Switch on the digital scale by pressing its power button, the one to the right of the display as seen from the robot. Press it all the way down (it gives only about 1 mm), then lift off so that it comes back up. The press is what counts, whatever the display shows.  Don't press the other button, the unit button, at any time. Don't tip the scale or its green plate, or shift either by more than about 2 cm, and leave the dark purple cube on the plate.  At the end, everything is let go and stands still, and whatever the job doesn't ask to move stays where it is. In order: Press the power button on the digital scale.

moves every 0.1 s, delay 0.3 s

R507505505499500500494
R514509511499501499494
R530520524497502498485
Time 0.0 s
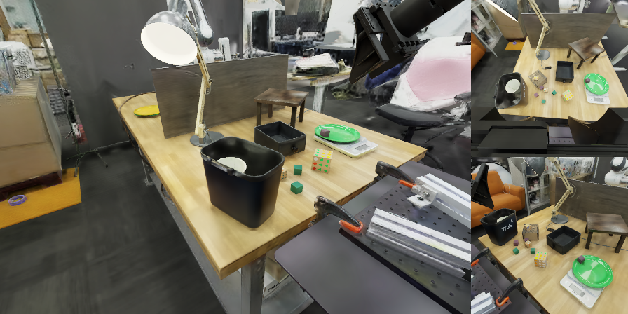C530 R565527371456567560581502558074

R541532532496502497490
R548545537493501495480
R548551538492499495494
R544551538492497495476
R543548539494496496495
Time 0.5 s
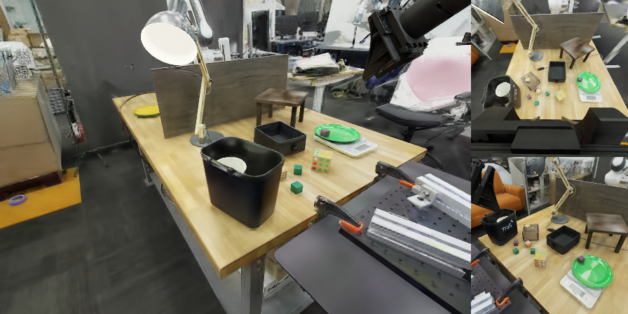C530 R579532382461568563586502551051

R543547541494496497477
R543545543495497497495
R542542546497498497478
R541540547498498497500
R540541548498498497500
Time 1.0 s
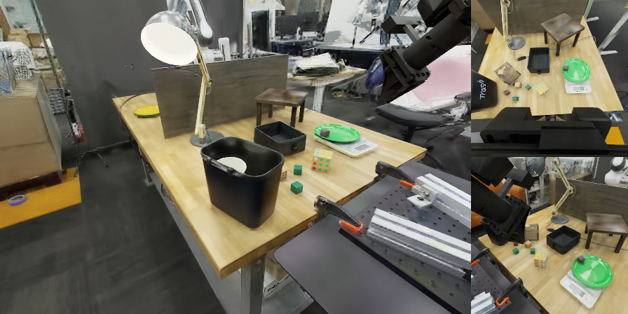C530 R600552397468577555588504547004

R540544548497499497500
R537549548497500497500
R535552547496500497500
R527552543496500497500
R521551539496500497500
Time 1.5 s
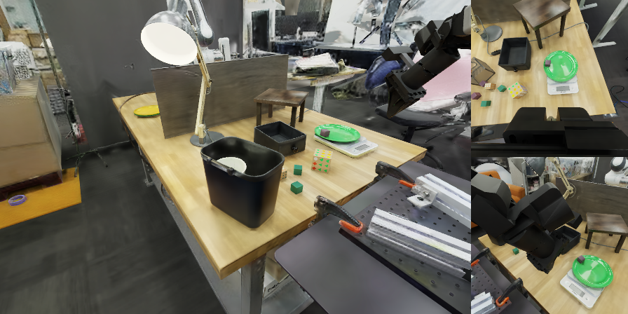C530 R618568417472581552590503544000

R512545529497499498500
R506540523
R503532514
R501525509
R501517504
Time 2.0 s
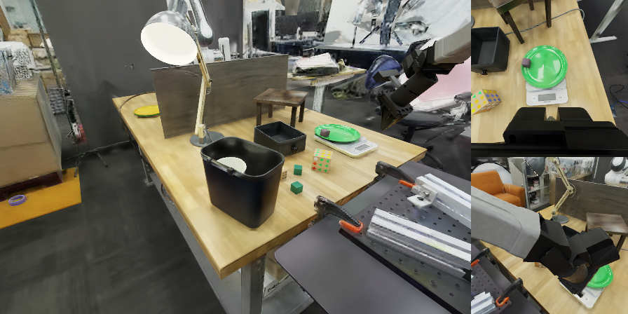C530 R626584431474583549590502544000

R501513501
R502511500
R501511499
R501512498
R501512498
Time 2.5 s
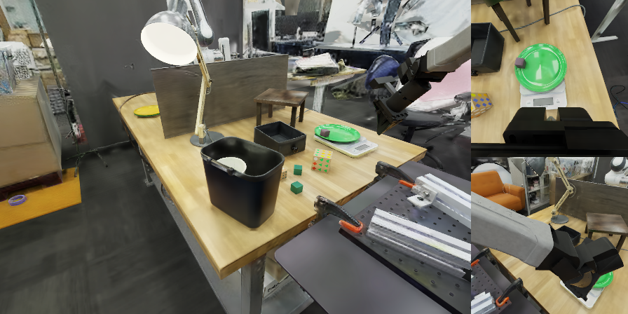C530 R626589435474583550590502544000

R501511498
R501509498
R501504498
hold
hold
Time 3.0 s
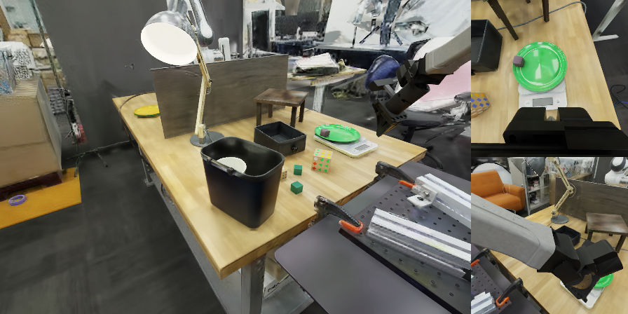C530 R626592434474584548590502544000

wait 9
R500501506
R501503513
R502506519
R502513518
R501522511496500501500
R500526507494500501500
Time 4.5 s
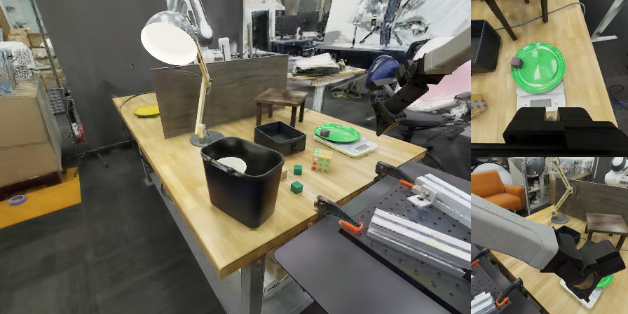C530 R627591438475583550590500544000

R499528504495500501500
R499529502495500501500
R499524498496501501500
R499520498497500501500
R499515497
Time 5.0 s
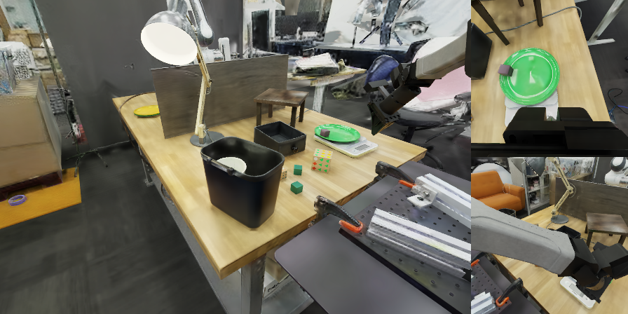C530 R628596445475583551590500544000

R499514498
R499515498
R499517498
R499519498
R499520498
R498521496
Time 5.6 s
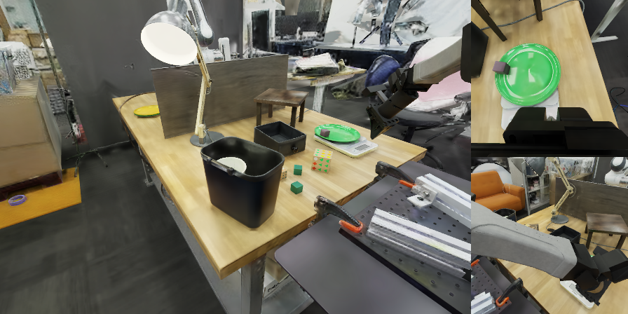C530 R628599445475583550590501544000

R498522495
R498522492
R498524490
R498520491
R499513495
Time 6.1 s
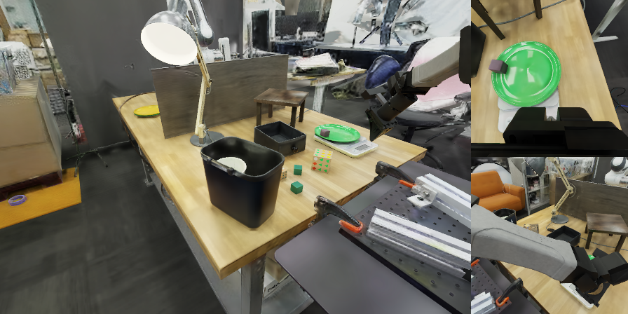C530 R628601445475583550590501544000

R499512495
R499512495
R498512495
R498512495
R498512495
R499512495
R499503495
R499495496
R499475493498500500540
R499455490498500500540
R499442484499500500540
R499432483501500500540
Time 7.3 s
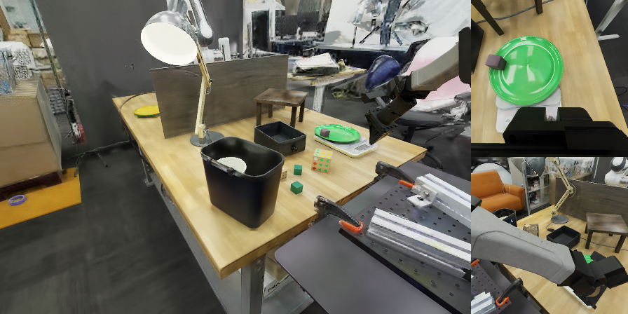C530 R628604444475583549590501544007

R499443484502500500527
R498462483500500500517
R498486484
R498501485495500501500
R498505487495500501500
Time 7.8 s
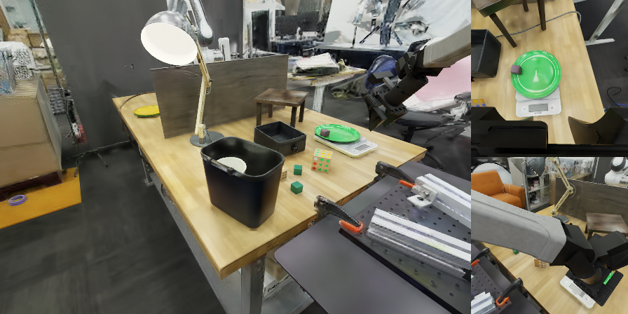C530 R628582441475582552590499544075

R498502491497500501500
R499501493
R499500493
R499498495
R499497497
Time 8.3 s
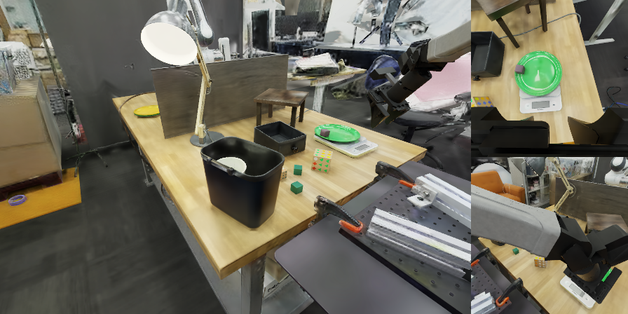C530 R627583438475583549590501544074

R499495499
R500494501
R500494501
R500496502
hold
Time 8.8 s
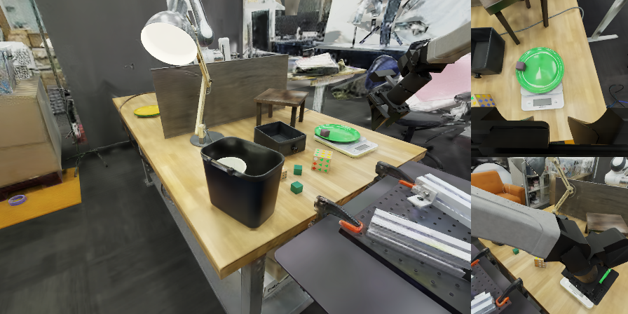C530 R627584437474584547590502544074

hold
hold
hold
hold
hold
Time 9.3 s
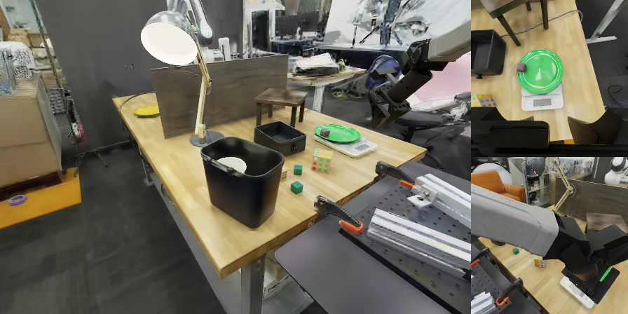C530 R627582437474584548590502544074

hold
hold
hold
hold
hold
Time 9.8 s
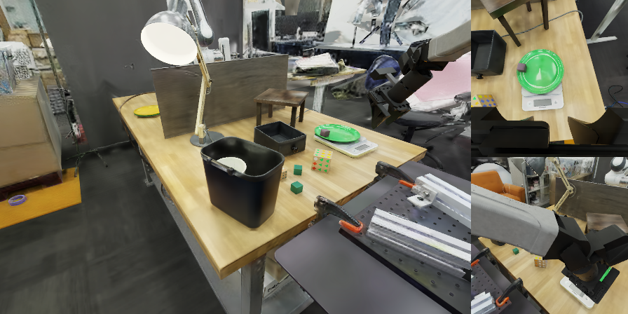C530 R627582437474584548590502544074

hold
hold
hold
hold
hold
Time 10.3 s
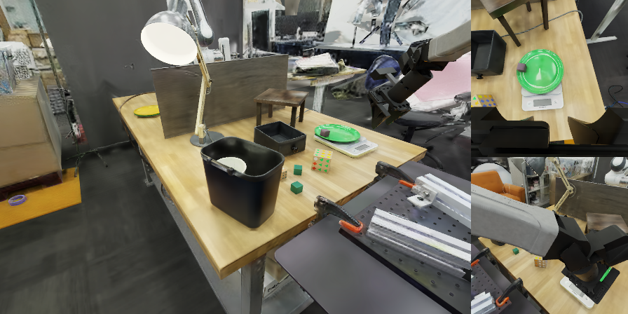C530 R627582437474584548590502544074

done
